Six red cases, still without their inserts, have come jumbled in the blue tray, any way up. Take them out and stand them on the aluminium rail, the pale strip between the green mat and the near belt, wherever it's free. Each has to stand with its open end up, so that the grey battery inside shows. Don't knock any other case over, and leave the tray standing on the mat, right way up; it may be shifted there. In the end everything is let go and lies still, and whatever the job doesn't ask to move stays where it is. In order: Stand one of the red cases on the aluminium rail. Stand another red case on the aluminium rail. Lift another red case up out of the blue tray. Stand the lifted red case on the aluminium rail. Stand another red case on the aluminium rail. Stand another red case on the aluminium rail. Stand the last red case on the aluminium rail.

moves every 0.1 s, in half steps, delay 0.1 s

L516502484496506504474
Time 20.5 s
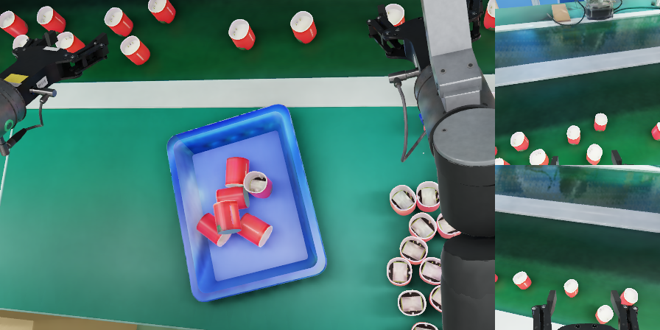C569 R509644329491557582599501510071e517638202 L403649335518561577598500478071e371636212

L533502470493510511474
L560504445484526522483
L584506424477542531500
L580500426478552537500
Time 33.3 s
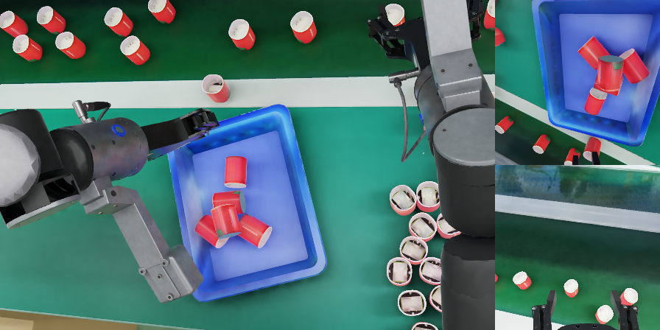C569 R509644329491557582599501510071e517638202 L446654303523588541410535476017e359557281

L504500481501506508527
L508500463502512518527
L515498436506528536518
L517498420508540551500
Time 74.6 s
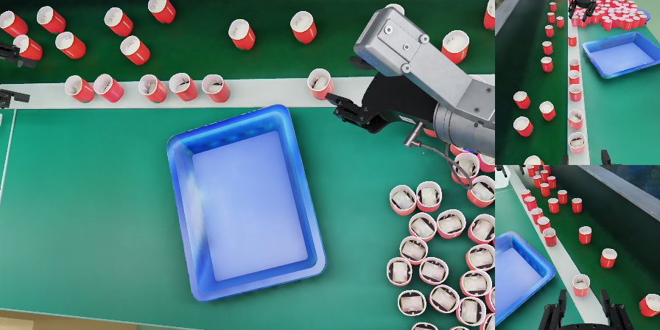C569 R487657315429550549557500582044e570589220 L380657325576564494492499400044e335574261

done
